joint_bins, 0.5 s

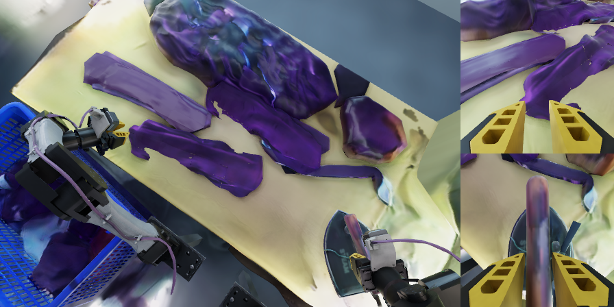R joints -31 89 73 -65 -25 -79, 297 -259 161, 35 28 -90, 75 -66 9, 30. L joints 79 125 89 -71 53 109, 194 484 83, 76 -31 -57, -37 -93 1, 26. Camera 150 46 888, 21 15 -96, 59 -81 0

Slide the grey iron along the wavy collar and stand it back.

127 127 128 128 127 128 1 128 128 128 128 128 128 72
